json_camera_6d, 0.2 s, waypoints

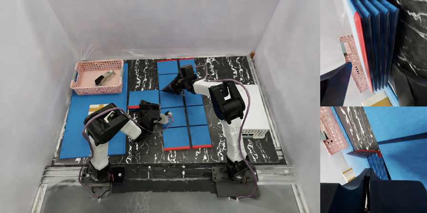R 29 -99 1114, -61 -4 79, 55 70 47, 0. L -88 4 1077, 5 -57 82, 2 82 57, 66. Camera 960, -5 -52 -85
{"right": {"position": [0.029, -0.099, 1.114], "rotation": [0.569, -0.717, 0.403, 0.547, 0.696, 0.466], "gripper": 0.000}, "left": {"position": [-0.088, 0.004, 1.077], "rotation": [0.999, 0.009, -0.052, 0.023, 0.820, 0.572], "gripper": 0.066}}

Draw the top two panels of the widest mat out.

{"right": {"position": [0.029, -0.099, 1.114], "rotation": [0.569, -0.717, 0.402, 0.547, 0.695, 0.467], "gripper": 0.000}, "left": {"position": [-0.090, 0.015, 1.037], "rotation": [0.998, 0.005, -0.056, 0.028, 0.813, 0.582], "gripper": 0.066}}
